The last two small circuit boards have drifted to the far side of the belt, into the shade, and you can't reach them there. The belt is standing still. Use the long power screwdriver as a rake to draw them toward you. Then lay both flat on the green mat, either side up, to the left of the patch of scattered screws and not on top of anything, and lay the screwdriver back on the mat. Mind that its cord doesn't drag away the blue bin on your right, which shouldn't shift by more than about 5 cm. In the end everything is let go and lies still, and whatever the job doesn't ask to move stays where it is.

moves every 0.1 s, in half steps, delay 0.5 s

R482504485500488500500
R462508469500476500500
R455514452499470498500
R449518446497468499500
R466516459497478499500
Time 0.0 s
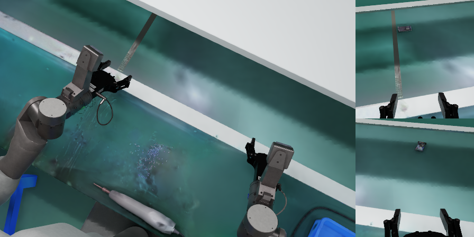C575 R562723292527558577594500467070e518716172 L460722347549557566580500440070e375713250

R467514461497478499500
R454514455500470500500
R467514461497478499500
R466518459497478499500
R452512455500470500500
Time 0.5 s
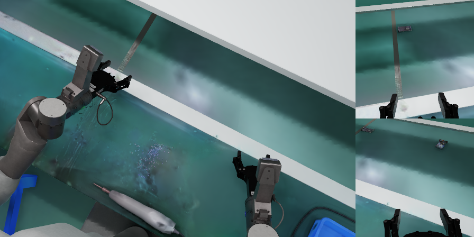C575 R552724284509557581599501488070e523711158 L460722347549557566580500440070e375713250

R465514462497478499500
R465514462497478499500
R452512455500470500500
R465514462497478499500
R465514462497478499500e519464473
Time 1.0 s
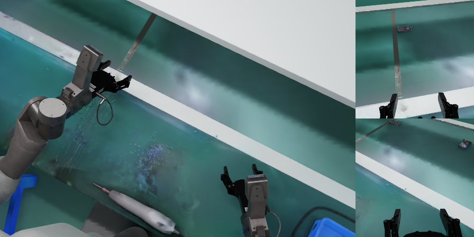C575 R542726276490556582599501511070e527703145 L460722347549557566580500440070e375713250

R452512455500470500500
R466514464497478499500
R468516463497478499500
R454512455499470498500
R468514463497478499500
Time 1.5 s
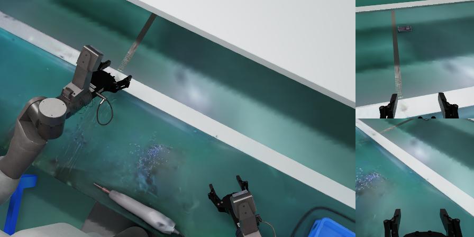C575 R532729267473557578595500532070e530694137 L460722347549557566580500440070e375713250

R466514464497478499500
R455512456500470500500
R464512465498478501500
R465514462497478499500
R452514455499470498500
